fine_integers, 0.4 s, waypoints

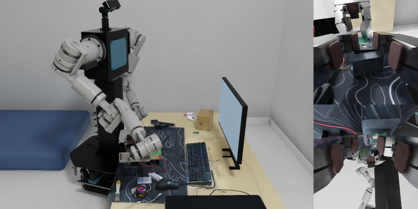R 305 -293 66, -35 75 -56, -91 -41 4, 52. L 247 -244 66, 36 -93 -7, -93 -35 -14, 44. Camera 940 -1678 962, -32 88 -34, 94 34 0
30483,-29281,6632,-20162,13373,10946,5158,24698,-24421,6634,14898,-11828,15244,4377

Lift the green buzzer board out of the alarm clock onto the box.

30482,-29279,6632,-20161,13373,10946,5141,24893,-24906,6318,14964,-11761,15159,4349
